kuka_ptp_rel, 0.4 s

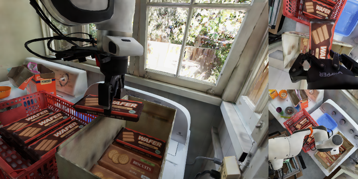R joints -10 -10 -4 -135 -1 128 46, 471 -116 267, 2 -1 -100, 86 51 1, 76. Camera 240 -392 482, 70 60 -38, 68 -73 11

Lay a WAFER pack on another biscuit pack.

PTP_REL {A1 -2.00, A2 4.17, A3 -1.93, A4 4.58, A5 0.40, A6 -0.09, A7 2.80}
GRIP(36.4)
